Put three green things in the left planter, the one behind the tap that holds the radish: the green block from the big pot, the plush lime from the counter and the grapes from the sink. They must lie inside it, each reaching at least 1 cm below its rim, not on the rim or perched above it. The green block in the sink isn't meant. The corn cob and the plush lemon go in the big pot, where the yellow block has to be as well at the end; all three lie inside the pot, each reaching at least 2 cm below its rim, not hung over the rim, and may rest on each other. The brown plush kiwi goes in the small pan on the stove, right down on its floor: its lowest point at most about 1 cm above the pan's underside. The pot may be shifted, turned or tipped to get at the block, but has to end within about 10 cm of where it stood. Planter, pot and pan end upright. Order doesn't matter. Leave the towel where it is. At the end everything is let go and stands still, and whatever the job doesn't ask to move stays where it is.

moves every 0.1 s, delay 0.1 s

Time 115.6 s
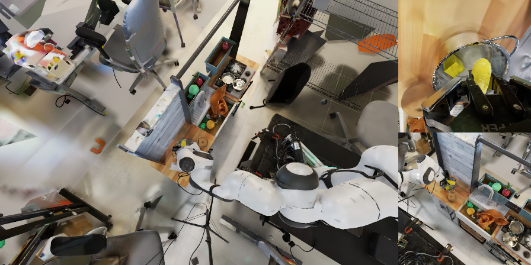C574 R477750299483591537404477515031e584634242

R496514493495501500490
R495511493495501500514
R495508493495501500508e500506512
R496507493495501500508e499505511
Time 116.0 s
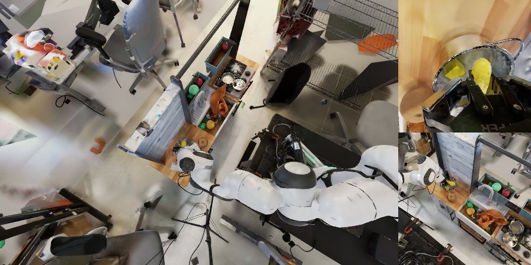C574 R477752299483591537404476515034e584636242

R496505494495501499500
R497504496496500499500
R497503497497500499500
R499502498
